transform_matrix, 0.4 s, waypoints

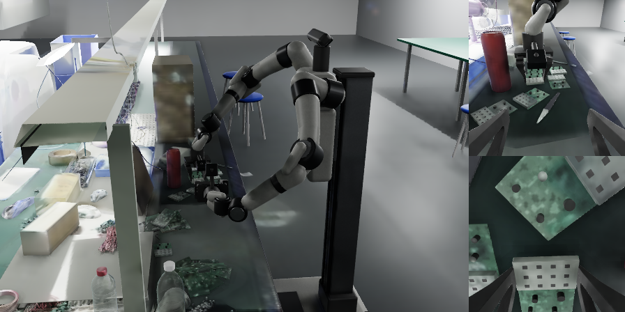R 441 -155 19, 1 0 -100, 99 16 1, 53. L 402 121 113, -1 -100 1, -100 1 0, 72. Camera 492 1795 828, -10 -93 -34, -99 11 0
right matrix: -0.161 0.987 0.007 0.441 0.987 0.161 0.001 -0.155 0.000 0.007 -1.000 0.019; gripper: 0.053
left matrix: -0.004 -1.000 -0.006 0.402 0.007 0.006 -1.000 0.121 1.000 -0.004 0.007 0.113; gripper: 0.072

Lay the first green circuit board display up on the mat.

right matrix: -0.164 0.986 0.007 0.441 0.987 0.164 0.003 -0.152 0.001 0.007 -1.000 0.014; gripper: 0.075
left gripper: 0.073
